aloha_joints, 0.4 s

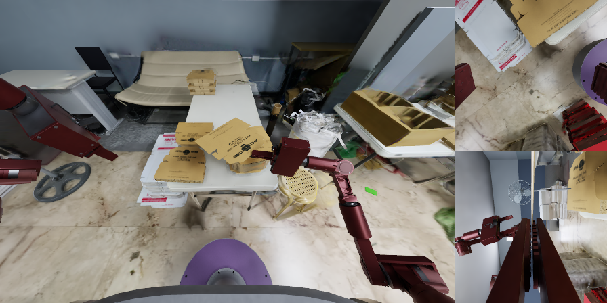R joints 132 -63 -99 -102 105 66 38, 488 -112 254, 24 97 -5, -5 -4 -100, 1. L joints -18 52 -46 -117 -98 127 -38, 438 371 348, 25 -1 -97, -60 -79 -15, 92. Camera 185 -2 637, 63 -1 -77, 0 -100 1
[-0.313, 0.905, -0.797, -2.035, -1.703, 2.223, -0.672, 1.00, 2.307, -1.094, -1.732, -1.788, 1.830, 1.156, 0.661, 0.01]

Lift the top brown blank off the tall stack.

[-0.313, 0.905, -0.797, -2.035, -1.703, 2.223, -0.672, 1.00, 2.381, -1.123, -1.718, -1.720, 1.937, 1.306, 0.599, 0.00]
